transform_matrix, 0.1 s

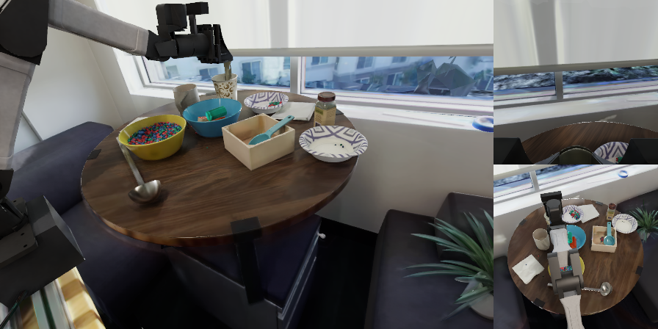R 660 54 172, 99 9 -13, 9 -100 2, 32. Camera 137 -587 335, 54 62 -58, 70 -70 -10
matrix: 0.129 0.093 0.987 0.660 0.033 -0.995 0.090 0.054 0.991 0.021 -0.131 0.172; gripper: 0.032

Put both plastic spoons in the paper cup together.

matrix: 0.170 0.102 0.980 0.662 0.018 -0.995 0.101 0.063 0.985 0.000 -0.171 0.145; gripper: 0.000
